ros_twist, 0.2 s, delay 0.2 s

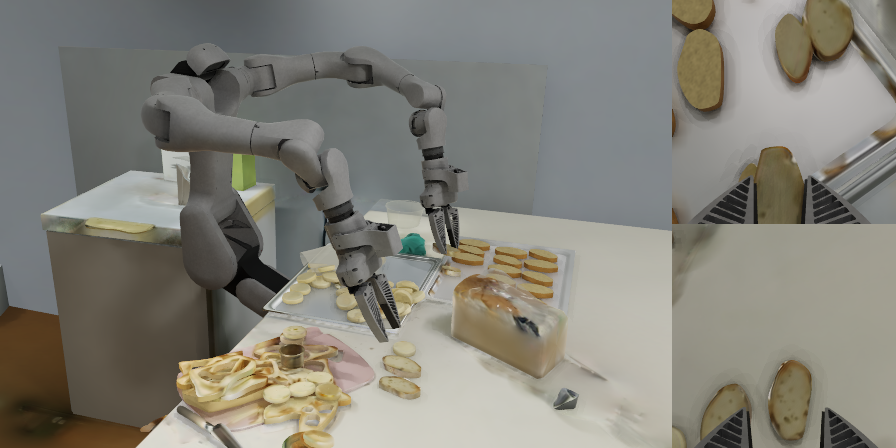R 629 -452 129, 40 0 -92, -15 -99 -7, 46. L 630 115 87, 24 -16 -96, -54 -84 0, 31. Camera 972 -1659 803, -33 88 -34, 94 35 0

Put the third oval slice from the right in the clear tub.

right_twist: {linear: {x: 0.000, y: 0.000, z: 0.000}, angular: {x: 0.00, y: 0.00, z: 0.00}}
right_gripper: {position: 0.048}
left_twist: {linear: {x: -0.051, y: 0.544, z: 0.100}, angular: {x: 0.42, y: -0.01, z: 0.21}}
left_gripper: {position: 0.031}
